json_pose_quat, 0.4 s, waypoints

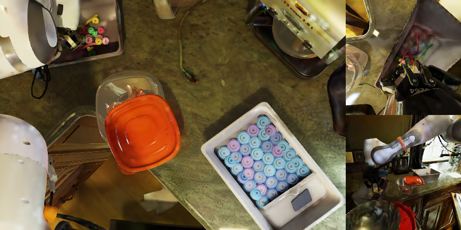R 695 190 53, 0 -1 -100, 75 67 0, 36. Camera 468 -213 999, 5 16 -99, 6 -99 -16
{"arm": {"position": [0.695, 0.190, 0.053], "rotation": [0.001, 0.409, 0.913, -0.002], "gripper": 0.036}}

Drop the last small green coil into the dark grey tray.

{"arm": {"position": [0.697, 0.183, 0.116], "rotation": [-0.002, 0.409, 0.913, -0.002]}}
